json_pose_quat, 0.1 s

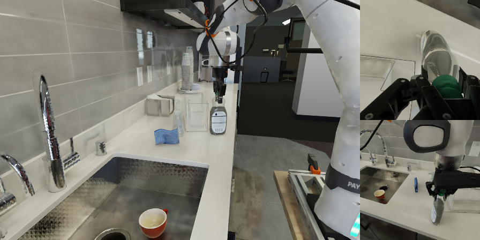R 361 -571 178, -1 0 -100, -36 93 0, 40. Camera 287 548 427, 23 -93 -30, -97 -24 0
{"arm": {"position": [0.361, -0.571, 0.178], "rotation": [0.007, 0.185, -0.983, 0.000], "gripper": 0.040}}

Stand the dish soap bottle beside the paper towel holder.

{"arm": {"position": [0.362, -0.575, 0.176], "rotation": [0.002, 0.185, -0.983, -0.002], "gripper": 0.000}}
